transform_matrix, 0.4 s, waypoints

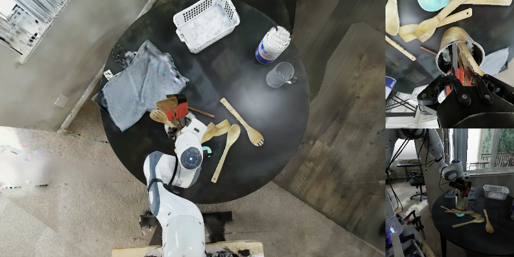R 670 -19 202, 37 9 -93, -13 99 5, 33. Camera 578 -54 1390, 7 -1 -100, -5 -100 0
matrix: -0.922 -0.127 0.367 0.670 -0.099 0.991 0.093 -0.019 -0.375 0.049 -0.926 0.202; gripper: 0.033

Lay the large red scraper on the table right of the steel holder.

matrix: -0.916 -0.133 0.379 0.698 -0.106 0.990 0.090 -0.019 -0.387 0.042 -0.921 0.138; gripper: 0.034
